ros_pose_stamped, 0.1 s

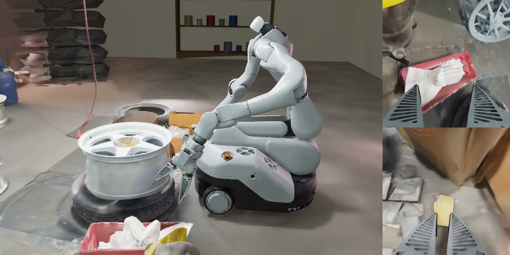R 485 -346 21, 50 -5 -87, -10 -100 0, 28. L 378 626 369, 49 24 -84, 87 -24 44, 118. Camera 109 1775 1073, 14 -93 -34, -99 -15 0
right_pose: {position: {x: 0.4850, y: -0.3460, z: 0.0211}, orientation: {x: 0.965, y: -0.048, z: 0.259, w: 0.014}}
right_gripper: {position: 0.0277}
left_pose: {position: {x: 0.3775, y: 0.6256, z: 0.3692}, orientation: {x: 0.738, y: 0.613, z: 0.276, w: 0.068}}
left_gripper: {position: 0.1181}

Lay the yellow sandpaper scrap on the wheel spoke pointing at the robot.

right_pose: {position: {x: 0.4822, y: -0.3465, z: 0.0428}, orientation: {x: 0.965, y: -0.048, z: 0.258, w: 0.014}}
right_gripper: {position: 0.0221}
left_pose: {position: {x: 0.3777, y: 0.6254, z: 0.3694}, orientation: {x: 0.737, y: 0.613, z: 0.276, w: 0.067}}
left_gripper: {position: 0.1199}
